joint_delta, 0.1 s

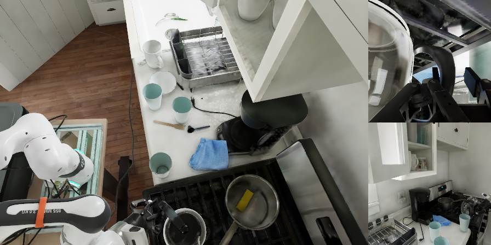R joints 31 -50 -84 -151 -1 141 -92, 386 -206 108, 54 53 -66, -71 71 0, 40. Camera 457 -324 1017, 4 45 -89, 100 -7 1

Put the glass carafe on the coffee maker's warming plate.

R512513493504501508500499
